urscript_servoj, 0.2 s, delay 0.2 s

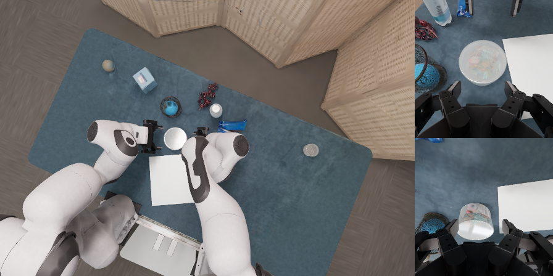R joints 23 11 5 -136 49 141 14, 417 44 107, -15 47 -87, -95 -30 0, 75. L joints -23 -3 22 -159 -71 149 90, 383 193 87, 18 -50 -85, -94 -33 0, 75. Camera 412 -11 1200, 5 1 -100, 39 -92 1
servoj([0.3951, 0.1939, 0.0836, -2.3773, 0.8573, 2.4666, 0.2393]) # right
rq_move(30) # right
servoj([-0.3982, -0.0444, 0.3923, -2.7784, -1.2334, 2.6034, 1.5698]) # left
rq_move(30) # left

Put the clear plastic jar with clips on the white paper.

servoj([0.3948, 0.2574, 0.1015, -2.3278, 0.8804, 2.4704, 0.2104]) # right
